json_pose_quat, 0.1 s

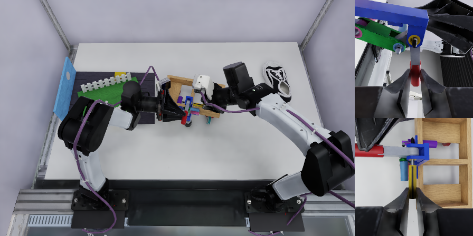R 300 -65 176, 28 72 -64, 96 -23 16, 11. L 265 16 174, -5 -100 -3, 17 -4 98, 15. Camera -181 12 955, 48 2 -88, 1 -100 -2
{"right": {"position": [0.300, -0.065, 0.176], "rotation": [0.201, -0.689, -0.588, -0.374], "gripper": 0.011}, "left": {"position": [0.265, 0.016, 0.174], "rotation": [0.691, 0.717, 0.041, -0.078], "gripper": 0.015}}

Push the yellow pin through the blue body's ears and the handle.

{"right": {"position": [0.301, -0.062, 0.177], "rotation": [0.202, -0.688, -0.587, -0.376], "gripper": 0.000}, "left": {"gripper": 0.000}}
